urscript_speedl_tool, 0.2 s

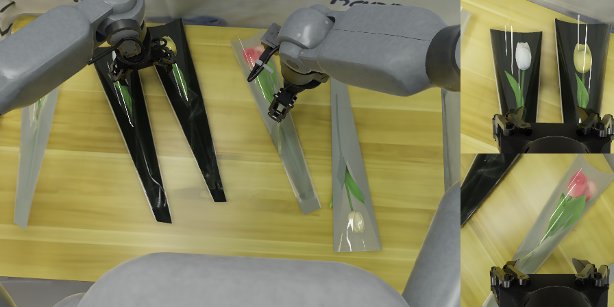R 122 1039 362, -1 100 -1, 57 1 82, 89. L -176 1044 420, 0 100 0, 95 0 32, 89. Camera 1122, 0 97 24, 100 0 0

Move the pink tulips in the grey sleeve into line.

speedl(in_tool([0.110, 0.022, 0.005, 0.00, -0.02, 1.23]), a=5) # right
rq_move(0) # right
speedl(in_tool([0.003, -0.002, 0.000, 0.00, 0.00, 0.00]), a=5) # left
rq_move(0) # left
